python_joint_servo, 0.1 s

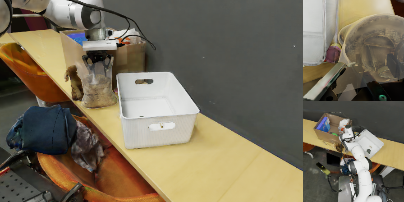R joints 9 56 8 -57 -8 113 -32, 759 180 164, -1 0 -100, -75 67 0, 47. Camera 172 -446 549, 73 42 -54, 52 -85 5
arm.servo_j([0.153, 0.975, 0.144, -0.989, -0.142, 1.974, -0.559])
arm.gripper.move(0.047)

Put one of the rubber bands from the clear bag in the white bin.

arm.servo_j([0.152, 1.015, 0.142, -0.956, -0.149, 1.995, -0.579])
